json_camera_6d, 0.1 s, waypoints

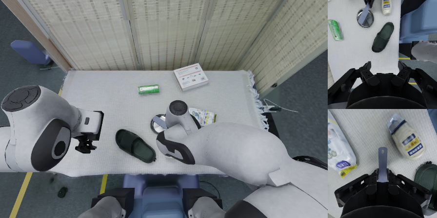R 46 119 837, -3 38 92, -58 74 -32, 24. L -276 110 582, 2 41 91, -1 91 -41, 85. Camera 887, 1 -39 -92
{"right": {"position": [0.046, 0.119, 0.837], "rotation": [0.811, 0.549, -0.203, -0.584, 0.745, -0.322], "gripper": 0.024}, "left": {"position": [-0.276, 0.110, 0.582], "rotation": [1.000, 0.003, -0.020, -0.011, 0.913, -0.409], "gripper": 0.085}}

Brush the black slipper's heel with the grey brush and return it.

{"right": {"position": [0.030, 0.137, 0.754], "rotation": [0.818, 0.536, -0.209, -0.575, 0.752, -0.321], "gripper": 0.000}, "left": {"position": [-0.276, 0.110, 0.582], "rotation": [1.000, 0.003, -0.020, -0.011, 0.913, -0.409], "gripper": 0.085}}
